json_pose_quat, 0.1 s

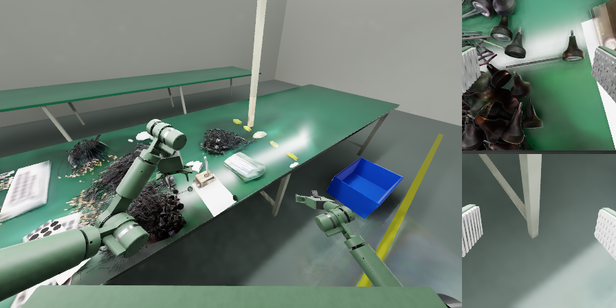R 663 -428 -106, 73 -2 -68, -3 -100 -1, 85. L 608 267 86, 21 7 -98, 30 -95 0, 85. Base. Camera 110 1 648, 79 1 -62, 0 -100 0
{"right": {"position": [0.663, -0.428, -0.106], "rotation": [0.001, 0.917, -0.016, 0.398], "gripper": 0.085}, "left": {"position": [0.608, 0.267, 0.086], "rotation": [0.019, -0.982, -0.151, -0.109], "gripper": 0.085}, "base": [0.000, 0.000, 0.000]}

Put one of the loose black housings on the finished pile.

{"left": {"position": [0.609, 0.263, 0.083], "rotation": [0.016, -0.983, -0.151, -0.105], "gripper": 0.046}}
